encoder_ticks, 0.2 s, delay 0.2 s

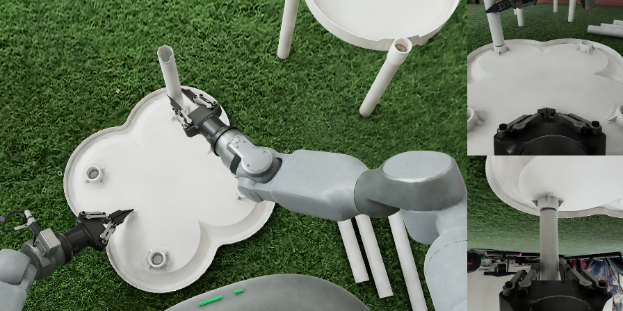R joints -17 74 -68 48 -112 -28 -19, 643 -4 128, 85 40 -33, -43 90 -1, 28. L joints 34 -58 40 -34 -36 -33 39, 441 158 22, 34 -78 -53, -92 -40 -1, 0. Camera 119 8 1248, 30 -8 -95, -26 -96 0
1850,2885,1275,2593,777,1728,1836,28,2438,1392,2501,1656,1634,1672,2496,0

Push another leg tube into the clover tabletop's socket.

1848,2886,1278,2594,776,1729,1835,0,2438,1392,2501,1656,1634,1672,2496,0
